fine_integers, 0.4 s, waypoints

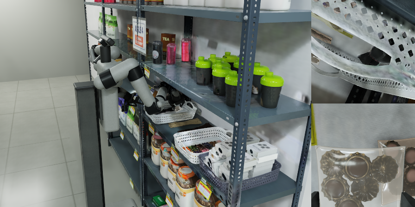R 497 99 79, 28 32 -91, 96 0 29, 53. L 237 172 116, 78 -3 -63, -30 86 -41, 89. Camera -354 -1634 815, 35 87 -34, 93 -37 0
49712,9890,7937,-21003,-22144,-6692,5329,23744,17240,11639,-5737,21990,-3152,8921

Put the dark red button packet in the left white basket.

49786,10594,3593,-20407,-21045,-4316,3338,23744,17240,11639,-5737,21990,-3152,8921
